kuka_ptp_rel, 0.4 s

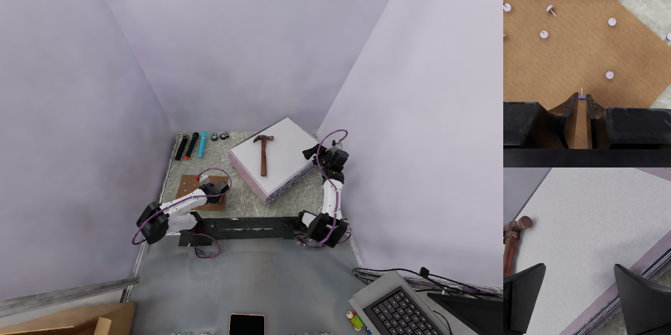R joints -24 62 51 -12 -31 21, 341 -351 252, 93 15 -33, -4 -85 -52, 87. L joints -46 65 33 -51 -46 -78, 188 247 62, 58 42 -69, 58 -81 -1, 10. Camera -170 18 977, 51 -3 -86, -2 -100 3

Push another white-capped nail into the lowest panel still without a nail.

L: PTP_REL {A1 6.25, A2 -8.67, A3 -6.42, A4 26.98, A5 12.73, A6 38.56}
L: GRIP(2.9)
